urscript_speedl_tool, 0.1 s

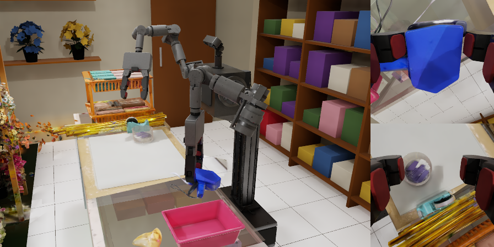R -322 566 2032, -9 86 -50, -98 0 18, 106. L 40 739 1346, -1 100 -1, 31 1 95, 84. Base. Head 0 50. Camera 832, 0 34 94, 100 0 0

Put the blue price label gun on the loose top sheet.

speedl(in_tool([0.000, 0.000, 0.000, 0.00, 0.00, 0.00]), a=5) # right
rq_move(0) # right
speedl(in_tool([0.170, 0.012, -0.038, 0.18, -0.02, 0.67]), a=5) # left
rq_move(96) # left
set_base([0.000, 0.000, 0.00])
set_head([0.00, 0.00])
